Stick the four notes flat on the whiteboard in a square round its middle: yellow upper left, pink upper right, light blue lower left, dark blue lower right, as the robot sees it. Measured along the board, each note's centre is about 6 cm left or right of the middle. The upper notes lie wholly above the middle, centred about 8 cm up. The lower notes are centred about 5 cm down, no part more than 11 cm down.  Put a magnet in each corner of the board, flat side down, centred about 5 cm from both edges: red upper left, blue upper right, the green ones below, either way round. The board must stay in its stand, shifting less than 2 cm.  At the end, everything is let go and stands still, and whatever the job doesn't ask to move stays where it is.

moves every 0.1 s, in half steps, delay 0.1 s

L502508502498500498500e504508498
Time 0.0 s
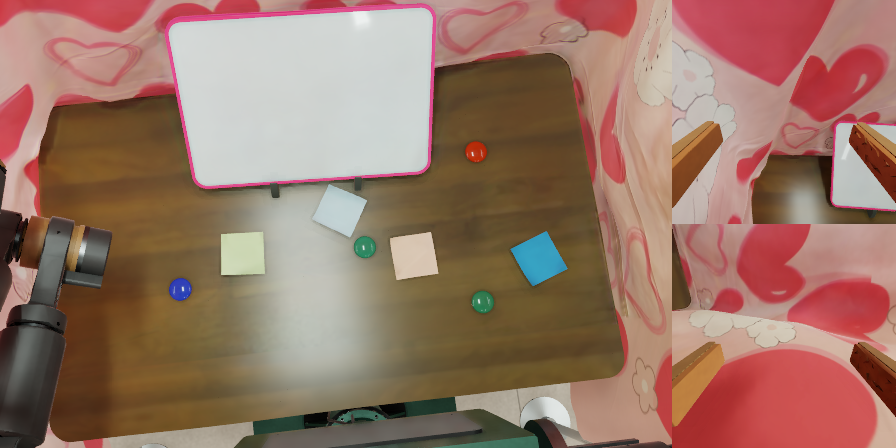C580 R597656310490535593491407535072e608604172 L397660304488538592599500513072e403700278

R498504500 L505534511493498495500e510528497
R498504500 L512568521483496490500e525554493
L521602527476496485500e538578484
L528632523468494482500e549598473
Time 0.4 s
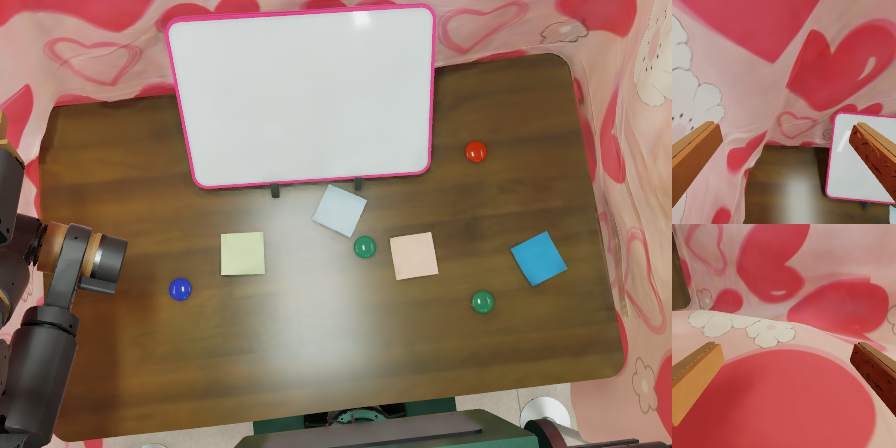C580 R597656310490535593491407535072e608604172 L400673308489549587599494515072e408710276

L534660516462492480500e561612461
L542678503458490479500e569618446
L546694485452488478500e577620428
L550698466450486478500e580614415
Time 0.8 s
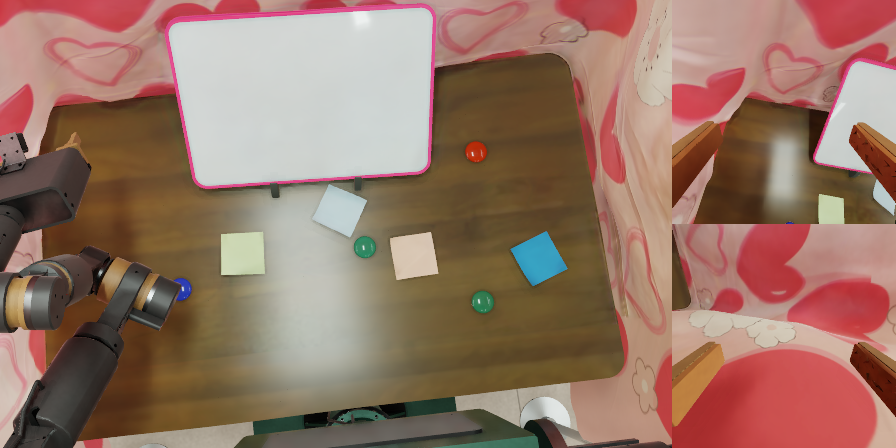C580 R597656310490536593491407535072e608604172 L409710309493574566595485526072e422733265

L555698446448484482500e580604400
L555686428449482484500e581590395
L554672412451482486500e579574388
L553650403453484491500e573556394
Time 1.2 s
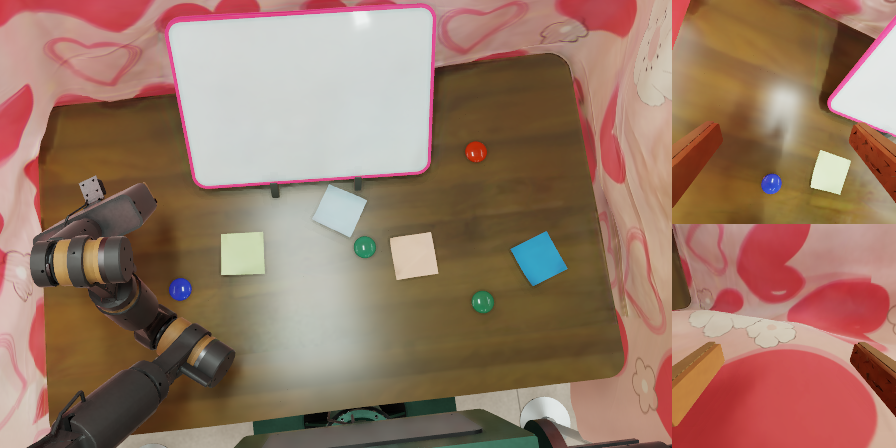C580 R597656310490536593491407535072e608604172 L421750294497594534589487545072e439751244

L550628401457486491500e566540401
L541606406462488494500e556528412
L534580417468492496500e545516427
L525554438478494497500e532508447
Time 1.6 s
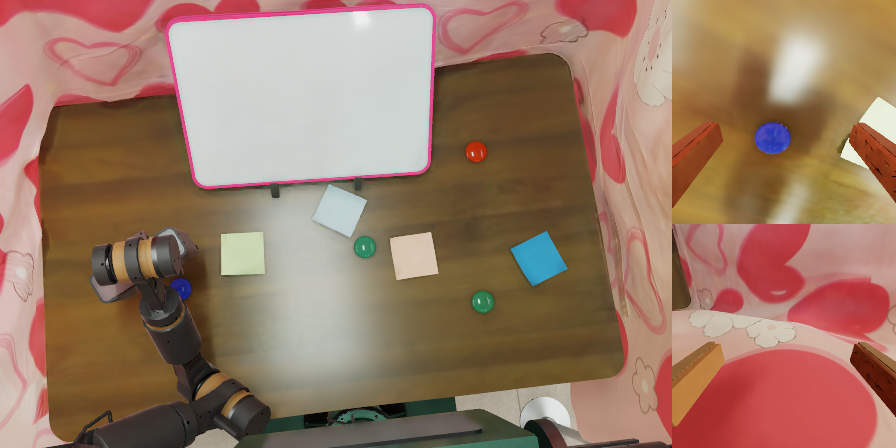C580 R597656310490536593491407535072e608604172 L430772274500600505583497555072e452758227

L514530465488496499500e518504470
L503512488e505502491
hold
hold
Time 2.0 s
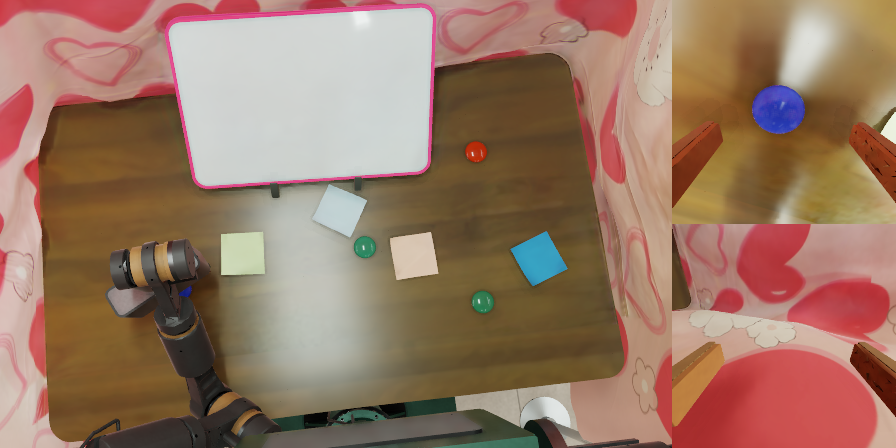C580 R597656310490536593491407535072e608604172 L433776270501600500583499556072e455759221

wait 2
L498502500500500502480
L498504498500500502480
L498504498500500500489
L498504500
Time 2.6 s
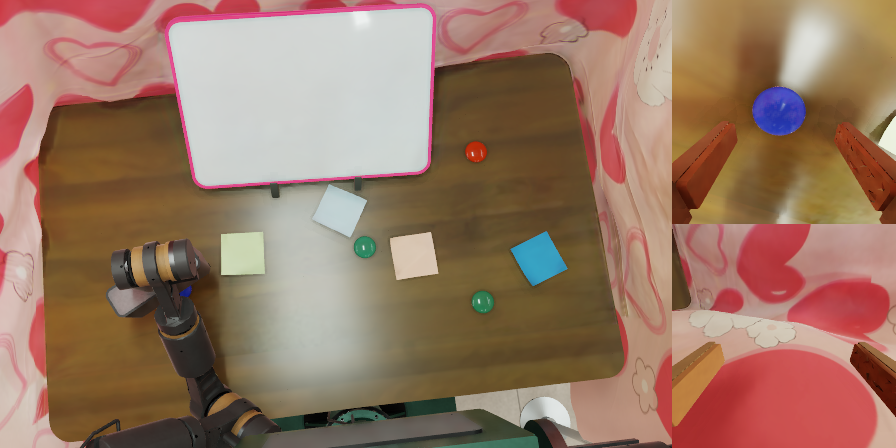C580 R597656310490536593491407535072e608604172 L432776270500600500583500556055e455759221

L498504500
L498504498e515494494
L498506498e517492494
L500506498
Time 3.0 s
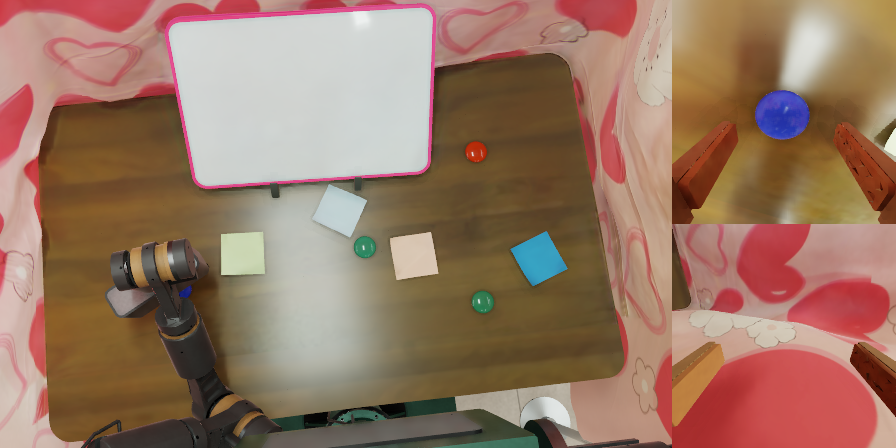C580 R597656310490536593491407535072e608604172 L432777270500600500583500556054e456759220

L498504498
L498504498
L498504500
L498504500
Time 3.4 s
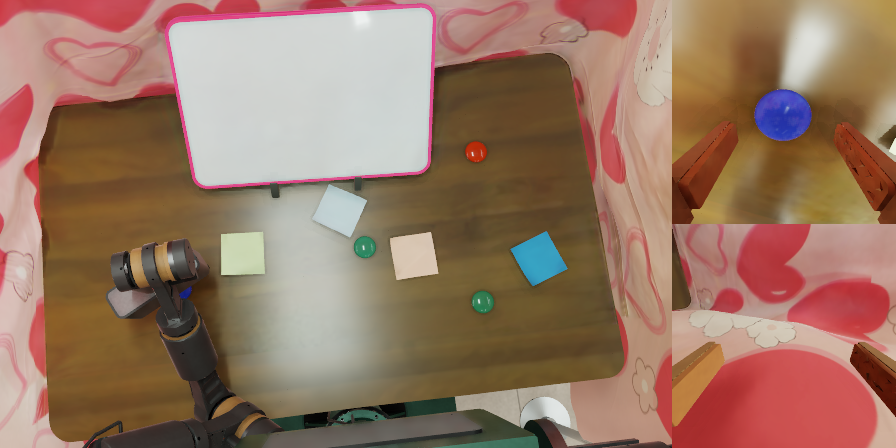C580 R597656310490536593491407535072e608604172 L432778269500600500583500557054e457759219

L498504498
L498504498e511496493
L498506498e513494493
L500506498
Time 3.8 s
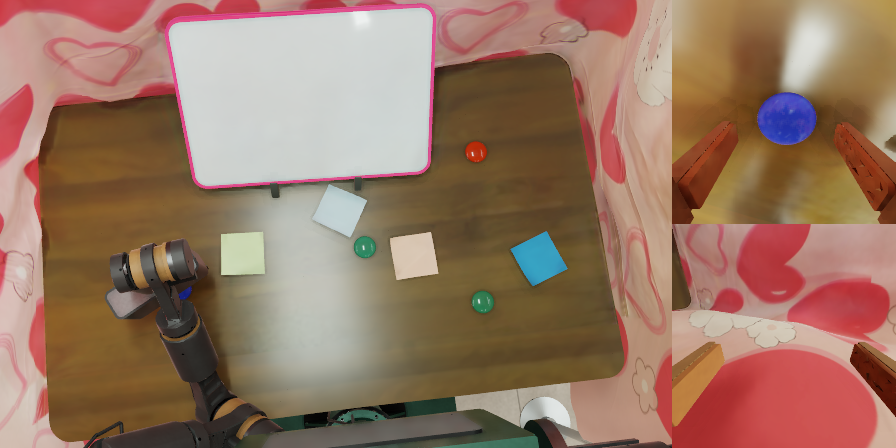C580 R597656310490536593491407535072e608604172 L431779269500600500583500556054e458759218

hold
L500502500
L500504500
L500506500
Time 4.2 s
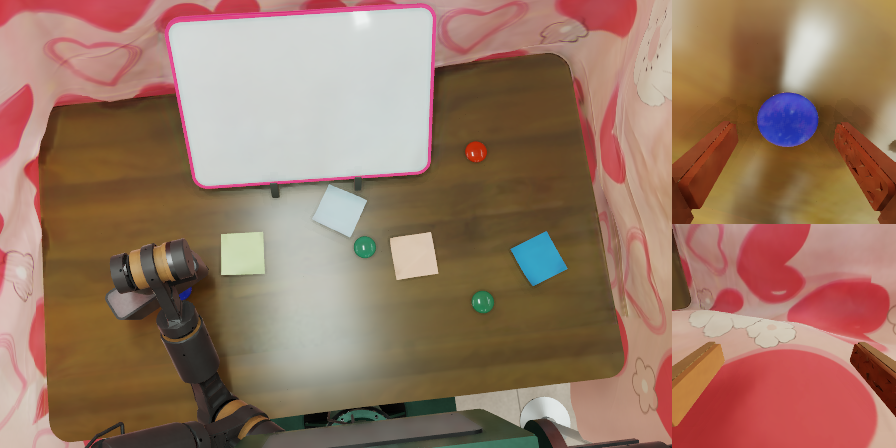C580 R597656310490536593491407535072e608604172 L431780269500600500583500556054e458759218

L500506500
hold
L500504500
L500504500
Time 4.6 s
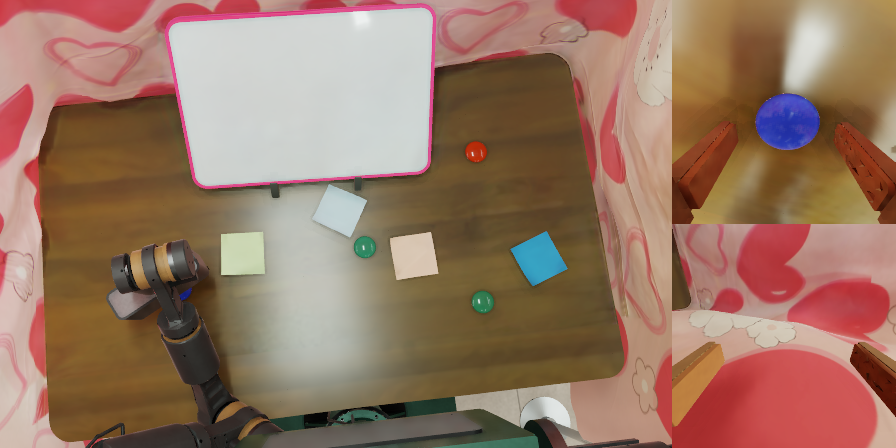C580 R597656310490536593491407535072e608604172 L431781269500600500583500556054e458759217

L500504500
L500504500
L500504500
L500504500
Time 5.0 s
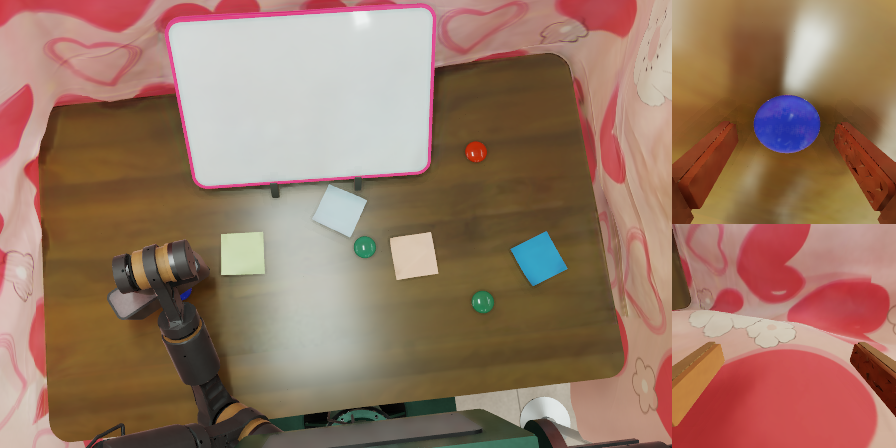C580 R597656310490536593491407535072e608604172 L431781269500600500583500556054e458759216

L500504500
L498504500
L498504500
L500504500
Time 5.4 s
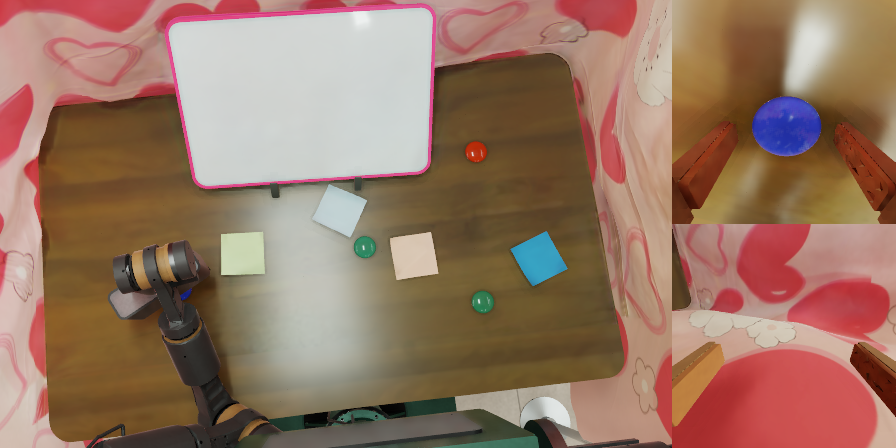C580 R597656310490536593491407535072e608604172 L431782269500600500583500556054e458759216

hold
L500502500
L500504500
L500504500
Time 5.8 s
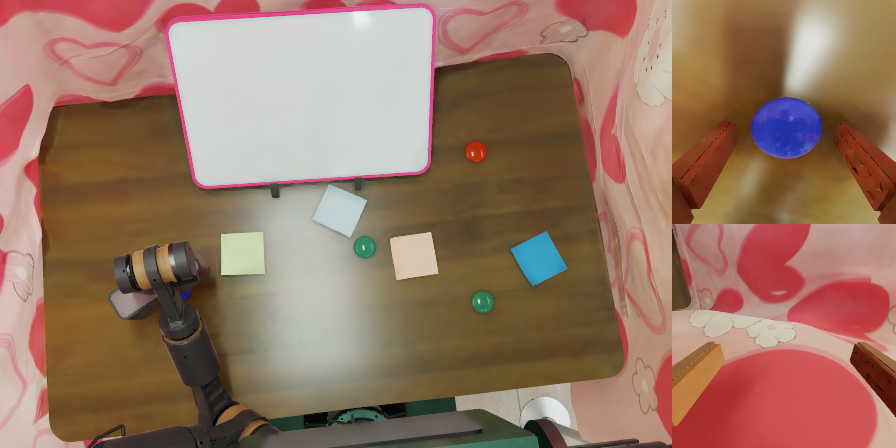C580 R597656310490536593491407535072e608604172 L431783269500600500583500556054e458759216

L500504500
hold
L500504498
L500500500
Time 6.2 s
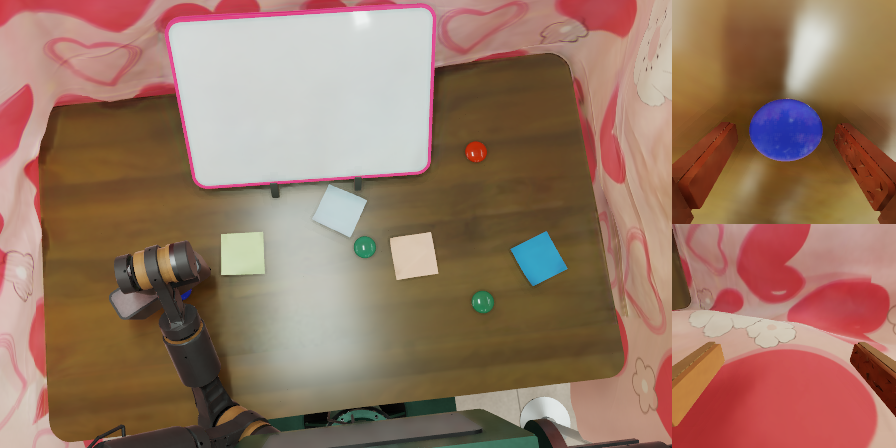C580 R597656310490536593491407535072e608604172 L431783269500600500583500556054e459759215

L500500500
L500500500
L500498500
hold
L500500500500500500493
L500502500500500500493
L500502500500500500485
L500500500500500500487
L500500500500500500494
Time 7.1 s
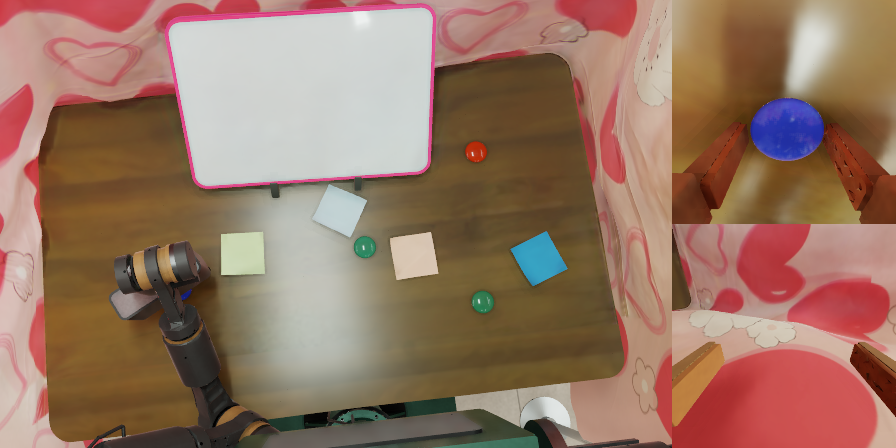C580 R597656310490536593491407535072e608604172 L431783269500600500583500556039e458759215

hold
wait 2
L500484500
L500470500
L524448517
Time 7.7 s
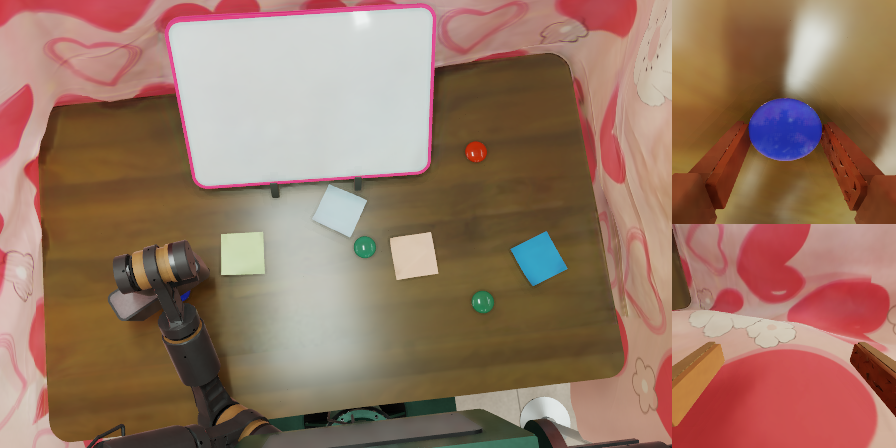C580 R597656310490536593491407535072e608604172 L431780268500600499582500557039e459758218

L548426534
L531454526
L507488509
hold
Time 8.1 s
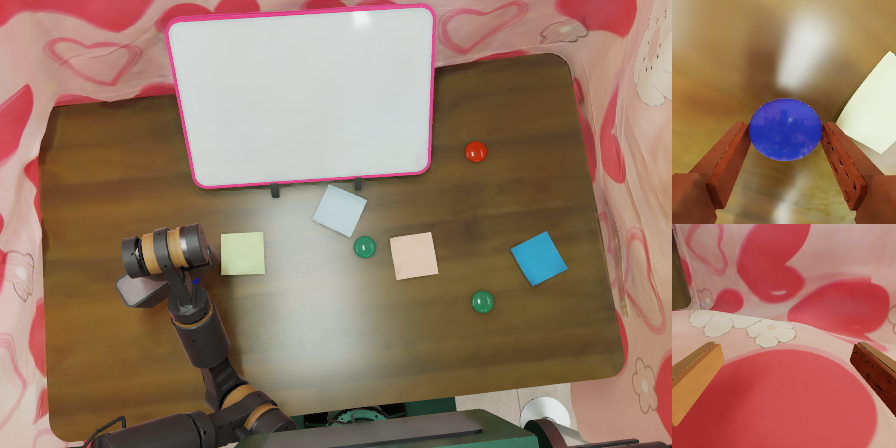C580 R597656310490536593491407535072e608604172 L437771273500600500583500556039e462753225

hold
L501498510502502502500e500500502
L507492541509508507500e499496510
L517480578521516512500e498494518
L529466612528522515500e495490528
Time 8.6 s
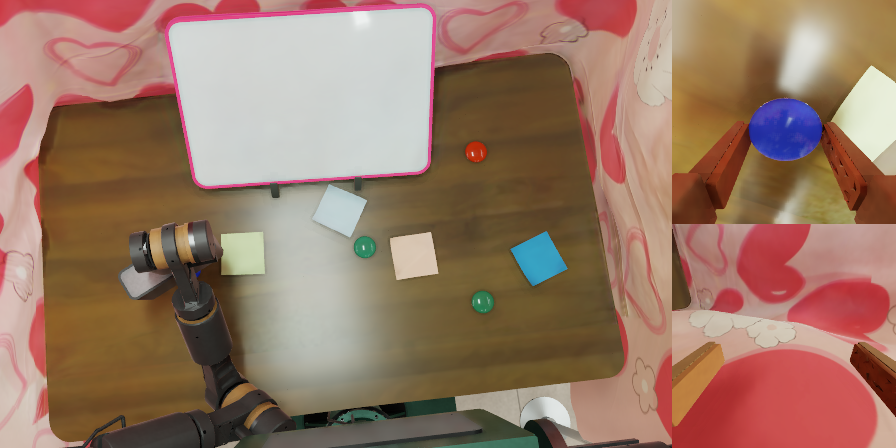C580 R597656310490536593491407535072e608604172 L439769282495600508586500551039e462752227

L549450636534528520500e494484538
L571434655542534523500e493480541
L594422662546540523500e493476543
L617414654547542526500e493474545
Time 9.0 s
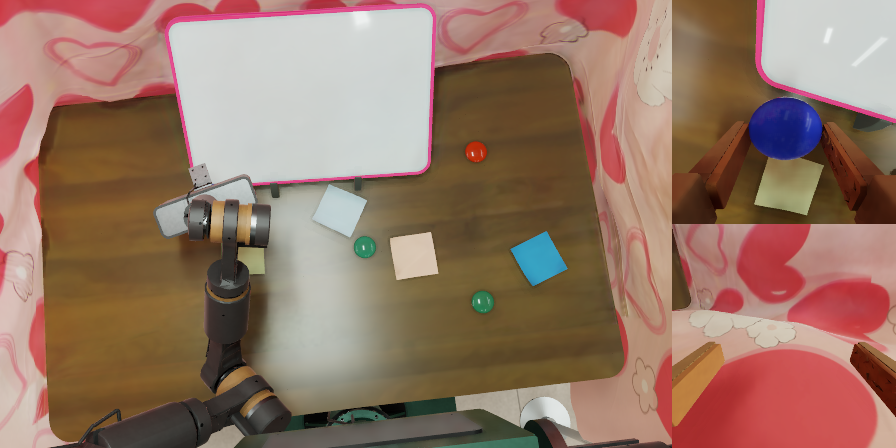C580 R597656310490536593491407535072e608604172 L454756315486590540596502527039e460748235

L641410643549544526500e493470547
L655412623548546524500e493468545
L659422601544544521500e495464546
L660436581538544520500e495464544
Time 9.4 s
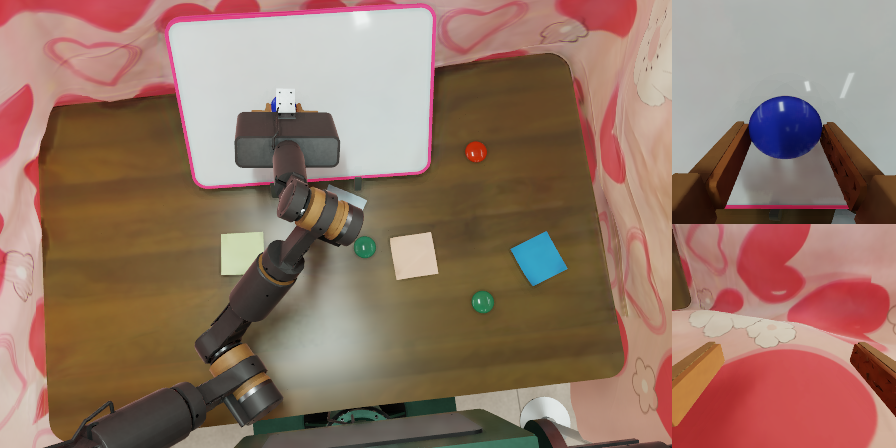C580 R597656310490536593491407535072e608604172 L488737343493567574599515496039e459742244

L648452559534540520500e495462540
L632468543528536519500e496466534
L611482529522532517500e497468528
L588490520519524512500e497476522
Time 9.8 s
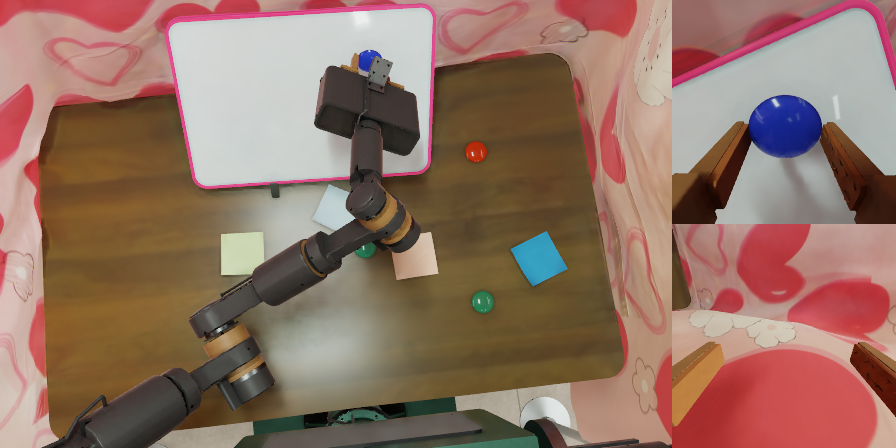C580 R597656310490536593491407535072e608604172 L518729354508549587591531474039e458735251

L561498513511516509500e498480516
L534498506505510507500e499488510
L510498501e500498502
hold
